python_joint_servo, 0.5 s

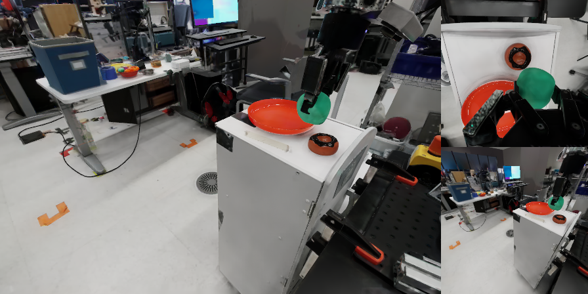R joints 5 -1 -2 -142 19 141 -15, 475 58 87, 2 22 -97, -3 97 22, 54. Camera 291 470 277, 62 -53 -57, -66 -75 -1
arm.servo_j([0.079, -0.011, -0.032, -2.473, 0.333, 2.463, -0.257])
arm.gripper.move(0.054)

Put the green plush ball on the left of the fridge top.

arm.servo_j([0.139, 0.094, 0.026, -2.413, 0.324, 2.513, -0.118])
arm.gripper.move(0.013)
